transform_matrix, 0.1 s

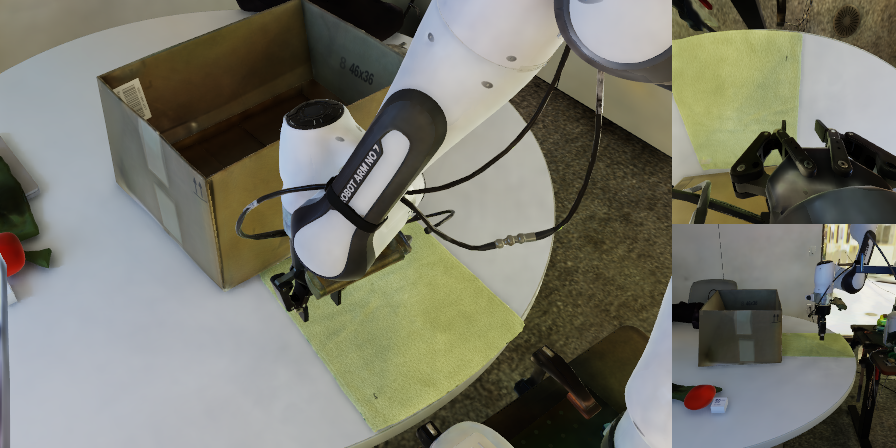R 442 167 106, -1 1 -100, -1 100 1, 54. Camera -90 466 881, 61 -37 -70, -53 -85 0
matrix: -1.000 -0.006 -0.006 0.442 -0.006 1.000 0.011 0.167 0.006 0.011 -1.000 0.106; gripper: 0.054

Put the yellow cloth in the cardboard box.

matrix: -1.000 -0.003 0.001 0.447 -0.003 1.000 -0.002 0.171 -0.001 -0.002 -1.000 0.075; gripper: 0.053
